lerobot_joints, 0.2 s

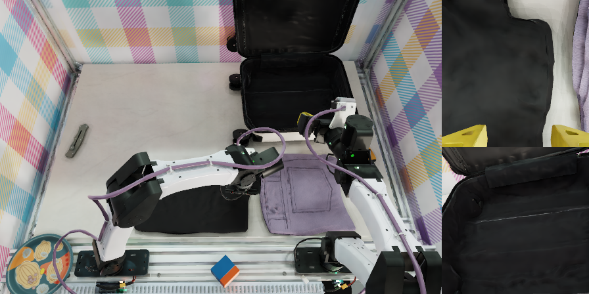R joints 0 57 33 3 -9 9, 351 -286 218, 92 13 -36, 7 -98 -19, 93. L joints -66 116 90 -55 -14 -59, 207 -63 77, 27 -4 -96, -10 -100 1, 37. Camera -158 -3 953, 49 0 -87, -1 -100 -1
{"right_j1.pos": -0.2, "right_j2.pos": 57.0, "right_j3.pos": 33.0, "right_j4.pos": 2.7, "right_j5.pos": -8.9, "right_j6.pos": 8.9, "right_grip.pos": 100, "left_j1.pos": -66.1, "left_j2.pos": 115.9, "left_j3.pos": 90.1, "left_j4.pos": -55.0, "left_j5.pos": -13.6, "left_j6.pos": -59.3, "left_grip.pos": 40}

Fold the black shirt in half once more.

{"right_j1.pos": -0.2, "right_j2.pos": 57.0, "right_j3.pos": 33.0, "right_j4.pos": 2.7, "right_j5.pos": -8.9, "right_j6.pos": 8.9, "right_grip.pos": 100, "left_j1.pos": -67.3, "left_j2.pos": 118.8, "left_j3.pos": 92.8, "left_j4.pos": -57.2, "left_j5.pos": -13.3, "left_j6.pos": -61.2, "left_grip.pos": 39}
